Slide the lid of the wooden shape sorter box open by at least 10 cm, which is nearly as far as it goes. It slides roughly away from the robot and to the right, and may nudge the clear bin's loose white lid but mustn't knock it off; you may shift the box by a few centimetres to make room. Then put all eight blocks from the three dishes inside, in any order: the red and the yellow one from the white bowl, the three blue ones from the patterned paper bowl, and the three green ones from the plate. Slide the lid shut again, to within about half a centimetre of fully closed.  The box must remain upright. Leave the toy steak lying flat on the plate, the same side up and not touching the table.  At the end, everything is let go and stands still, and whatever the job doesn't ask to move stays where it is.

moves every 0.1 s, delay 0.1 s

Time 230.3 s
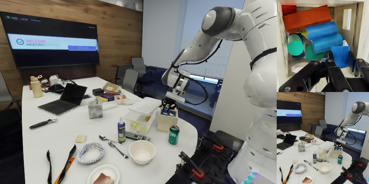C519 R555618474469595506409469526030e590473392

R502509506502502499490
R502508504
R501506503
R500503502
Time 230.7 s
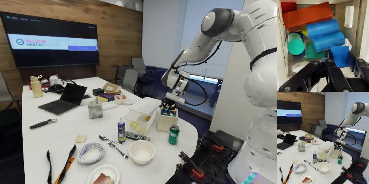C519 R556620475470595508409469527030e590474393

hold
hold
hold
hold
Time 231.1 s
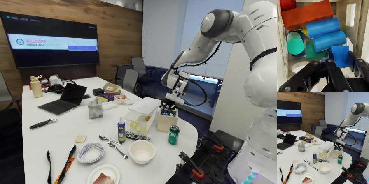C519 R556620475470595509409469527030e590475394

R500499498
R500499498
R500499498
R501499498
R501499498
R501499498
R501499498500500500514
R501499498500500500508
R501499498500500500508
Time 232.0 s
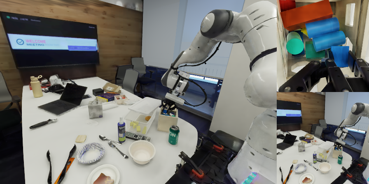C519 R556620475470595509409469527036e590475394

R500499498
R500499498
R500499498
hold
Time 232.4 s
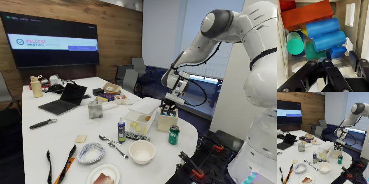C519 R556620475470595509409469527037e590474394

hold
hold
hold
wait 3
R502485499499500497500
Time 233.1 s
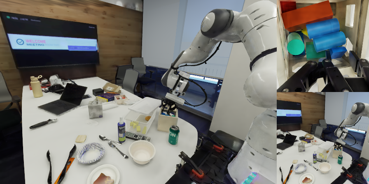C519 R556620475470595509409469527037e590473393

R504471497498500495500
R510466493496499487500
R514466486493499480500
R517470482492499475500
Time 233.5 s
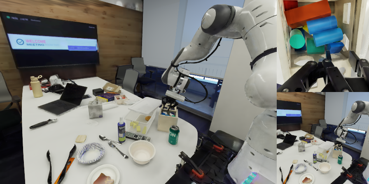C519 R558613475477597507407476528037e586469389

R518474480492500473500
R514483485494500480500
R512491491496500487500
R511497496497500493500
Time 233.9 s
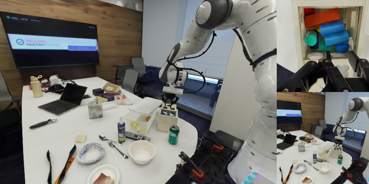C519 R560606470496600502404495529037e577465382

R512500498498500495500
R510500499498499495500
R507499499498499496500
R503499500499499497500
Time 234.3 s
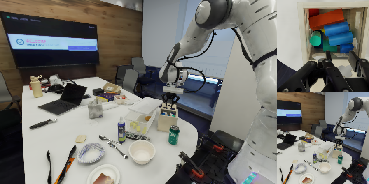C519 R563607470499600500404499529037e577464382

hold
R499499502
R499499503
R499499503
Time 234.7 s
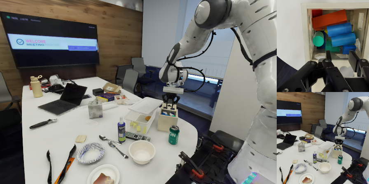C519 R563606470500600500404500528037e576464382

R500500503
hold
hold
hold
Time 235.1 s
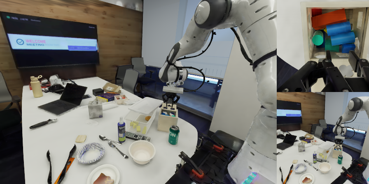C519 R563606470500600500404500528037e576464382

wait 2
R504506514499500500463
R508510528499500500463
R509511530500500500466
R511515538500499500476
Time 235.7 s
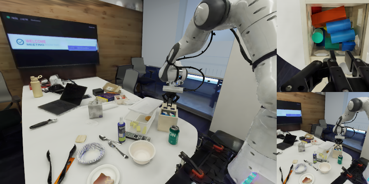C519 R564606474500600500404500529013e576467384

R512518542500499500487
R509516536
R507522532
R505528528
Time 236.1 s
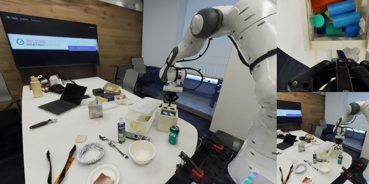C519 R567609483501600500405501531000e576473389

R501526520500497501500
R499523513500497501500
R497517508500497502500
R496512505500497502500
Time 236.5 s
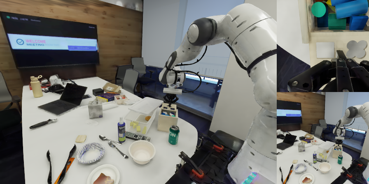C519 R569615487503600500405503530000e576479393

R496509505500498503500
R497508504500498503500
R497508504500498503500
R497509503500498503500
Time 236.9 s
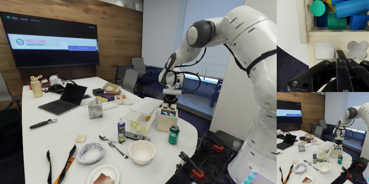C519 R569616487503600499405503530000e576480393

R495508493500498503500
R493508483500498503500
R490507474500498503500
R488507464501498503500
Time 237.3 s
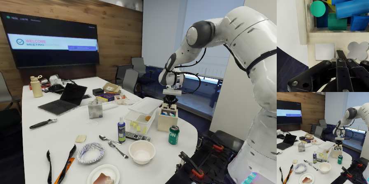C519 R568617487502600499405502530000e576479393

R486506457501498503500
R484506453
R484506451
R484506450
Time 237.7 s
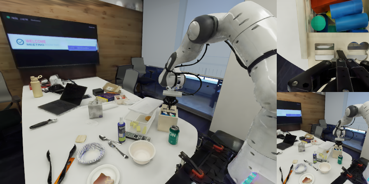C519 R566617478502600500404502528000e575475390

R484506451
R485505451
R485505451
R485505453
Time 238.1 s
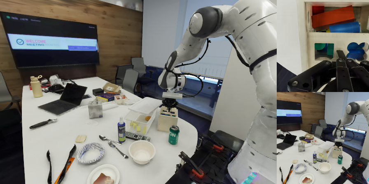C519 R563617468502600500404502527000e574470386

R488505461
R489505465
R490505469
R491505472
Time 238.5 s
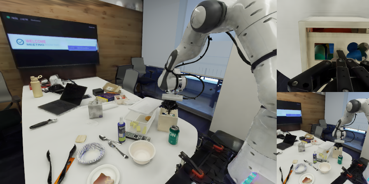C519 R561617460502600499404502527000e573467383

R491504474
R492504476
R493501480
R494498483
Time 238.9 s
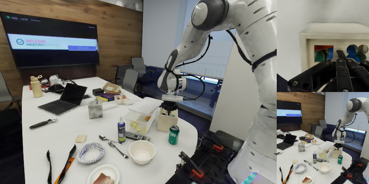C519 R559617457502600499404502527000e573466381

R495496486
R496494488
R497495490
R497495491
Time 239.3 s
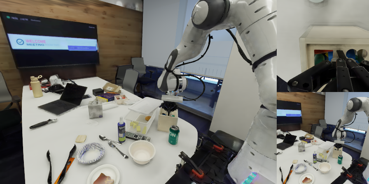C519 R559617456502600499404502527000e573465381

R497495492
R497495492
R497495493
R497495494
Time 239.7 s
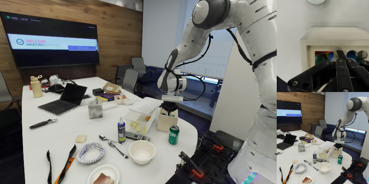C519 R559617455501600499404501528000e573464380

R497496496
R498498498
hold
hold
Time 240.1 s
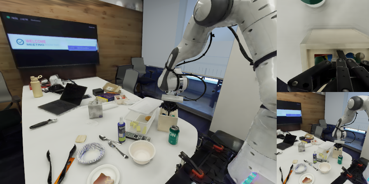C519 R558615453500600500404500529000e573463379

R501501502
R501501502
R501501502
R501501502
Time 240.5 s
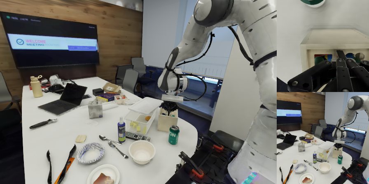C519 R558615453500600500404500528000e573463379

R501501502
R501501502
R501501502
R501501502
R500490500500500499540
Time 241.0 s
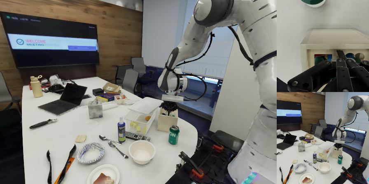C519 R558615453500600500404500528000e573463379

R500478499500500499540
R500461498499500499540
R501447496499500499540
R502438493498500499540
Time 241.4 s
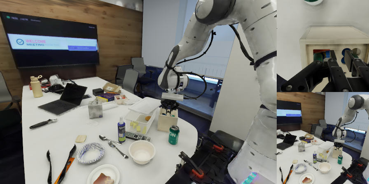C519 R557607456499600501404498527037e575458375

R503434490498501498540
R504452488498501498540
R504471487498501498536
R505488487498501497526
